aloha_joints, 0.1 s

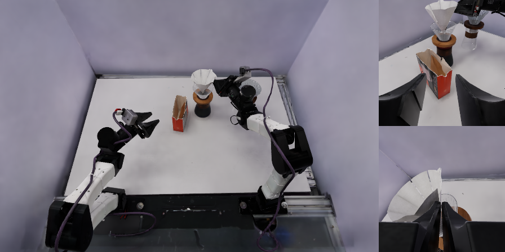R joints 15 100 59 44 -12 32, 492 -112 249, 88 47 6, 43 -73 -53, 1. L joints -9 55 22 42 37 -7, 297 155 250, 69 -71 13, -72 -70 1, 41. Camera -164 13 953, 51 -1 -86, -1 -100 0
[-0.149, 0.961, 0.385, 0.734, 0.651, -0.115, 0.48, 0.260, 1.745, 1.035, 0.769, -0.215, 0.564, 0.01]

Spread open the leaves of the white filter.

[-0.149, 0.961, 0.385, 0.734, 0.651, -0.115, 0.47, 0.253, 1.783, 0.974, 0.874, -0.228, 0.561, 0.01]
